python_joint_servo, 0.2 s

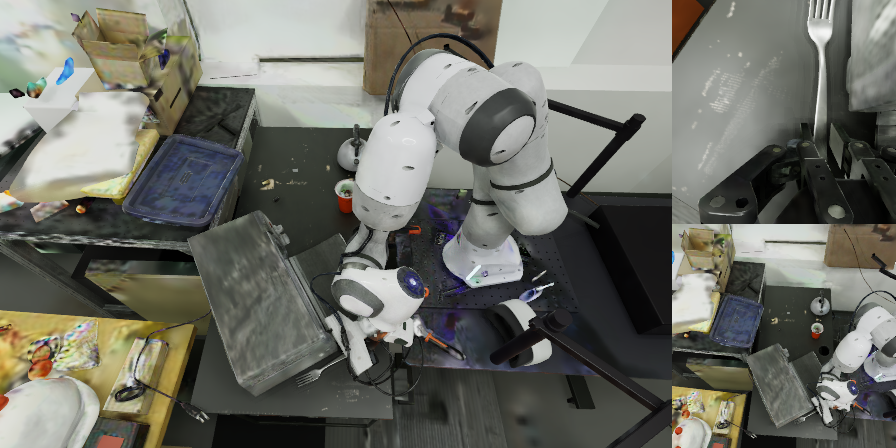R joints 15 27 15 -139 -136 170 -51, 343 274 18, 33 18 -93, 53 -84 3, 22. Camera 369 496 950, 2 -56 -83, -100 -3 0
arm.servo_j([0.270, 0.474, 0.255, -2.433, -2.376, 2.959, -0.897])
arm.gripper.move(0.022)

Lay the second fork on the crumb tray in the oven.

arm.servo_j([0.261, 0.496, 0.268, -2.423, -2.396, 2.930, -0.878])
arm.gripper.move(0.021)
